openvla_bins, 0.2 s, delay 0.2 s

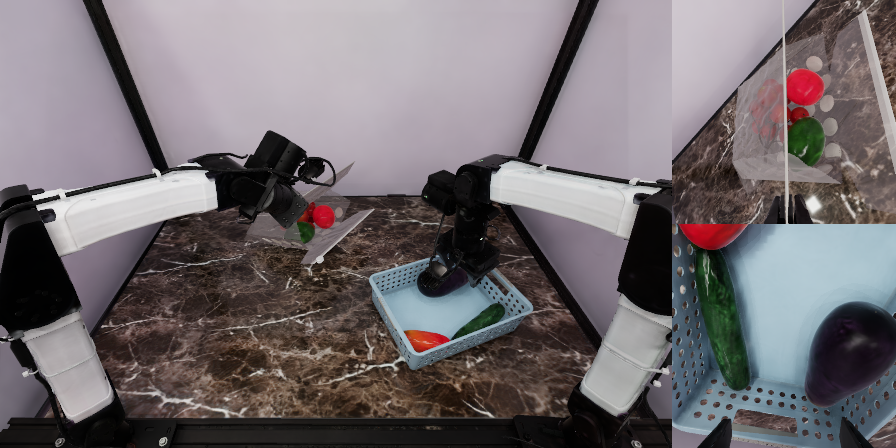R 270 105 684, 16 73 66, -53 -50 69, 62. L -98 -45 709, 15 3 99, 71 69 -13, 1. Camera 658, -1 -77 -64

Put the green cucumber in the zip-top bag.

132 132 126 124 132 126 156 128 128 128 128 128 128 0
